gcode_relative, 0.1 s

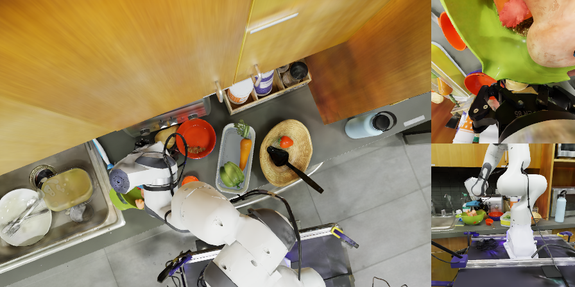R 500 252 50, 28 -32 -91, 53 84 -13, 81. Camera 406 91 1446, 4 -1 -100, -22 -98 0

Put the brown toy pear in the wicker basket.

G91 G1 X1.0 Y-0.6 Z-2.8 A0.0 B0.0 C0.0 S81.1
